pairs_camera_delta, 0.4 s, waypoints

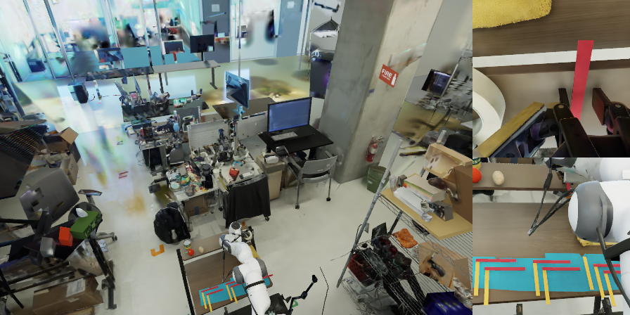R -42 722 2278, -11 59 80, -95 18 -27, 31. Camera 2040, 0 -82 -57

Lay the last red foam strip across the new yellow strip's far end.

position x=+1 y=+3 z=+0 rotation rx=+0.0 ry=+0.1 rz=-0.1 grip=-31
